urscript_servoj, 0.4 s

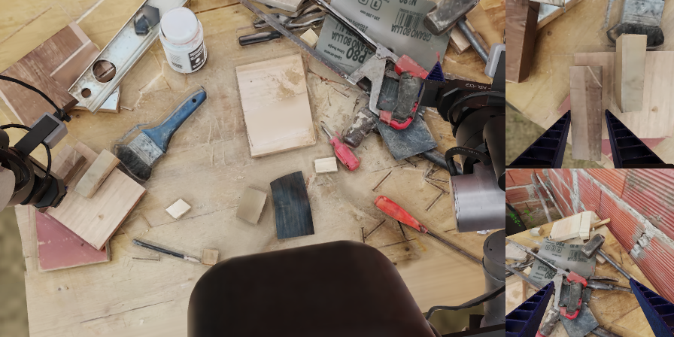R joints -2 -21 -14 -145 -9 89 -69, 394 -368 247, 78 -25 -57, -31 -95 -1, 103. L joints -32 69 -40 -97 71 62 104, 377 308 62, 19 -19 -97, -70 -71 0, 47. Camera 118 5 1117, 21 -3 -98, -16 -99 0
servoj([-0.0403, -0.3597, -0.2519, -2.5300, -0.1620, 1.5548, -1.2003]) # right
rq_move(0) # right
servoj([-0.5580, 1.2043, -0.6974, -1.6972, 1.2372, 1.0868, 1.8093]) # left
rq_move(139) # left

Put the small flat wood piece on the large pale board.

servoj([-0.6577, 1.2230, -0.7017, -1.8962, 1.2201, 1.2703, 1.6394]) # left
rq_move(138) # left
